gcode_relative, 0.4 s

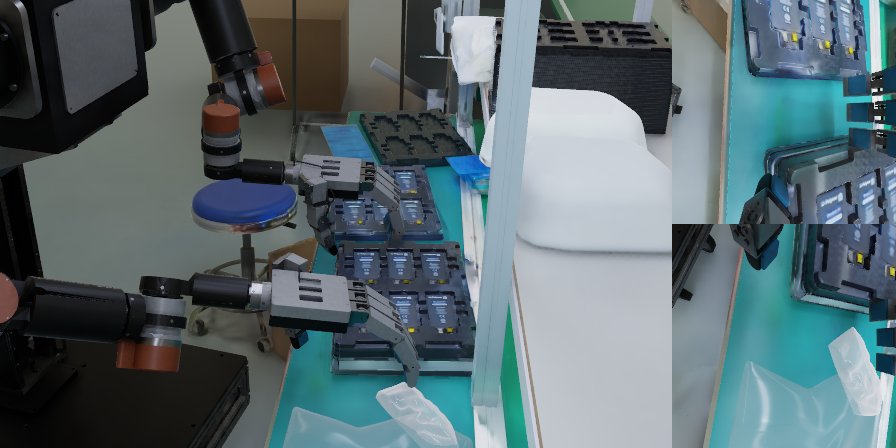R 634 -195 58, -7 2 -100, -97 22 7, 131, tips -102 -35 149, -153 -186 136, -130 -212 129, -101 -230 127. L 563 157 58, 5 2 -100, 71 71 5, 91, tips -102 48 144, -128 160 144, -98 174 142, -66 183 139. Base. Camera 982 -1247 872, -27 84 -47, 95 31 0

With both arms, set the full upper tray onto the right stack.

T1 G91 G1 X0.4 Y0.0 Z-2.1 A0.0 B0.0 C0.0 S134.4
T2 G91 G1 X0.0 Y1.8 Z-1.8 A0.3 B0.1 C0.2 S91.2
